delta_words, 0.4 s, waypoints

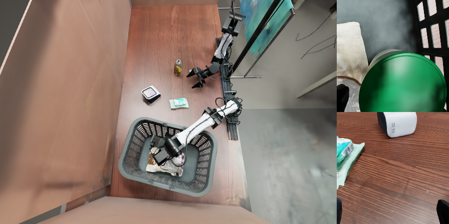R 146 1013 603, -88 37 -30, -32 0 95, 91. L -33 971 154, -26 93 26, 38 -15 91, 87. Camera 1072, -1 94 35, 100 1 0

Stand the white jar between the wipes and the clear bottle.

R right 0 tipaway 1 close 1 L down 5 away 2 tipaway 0 open 1
